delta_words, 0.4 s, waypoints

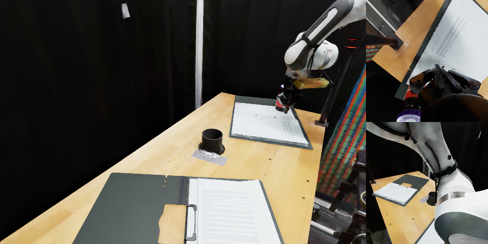R 491 420 841, -3 100 0, -98 -3 -20, 1. Camera 474, 0 50 87, 100 1 0

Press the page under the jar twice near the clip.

R right 7 down 28 near 7 tipright 1 close 1
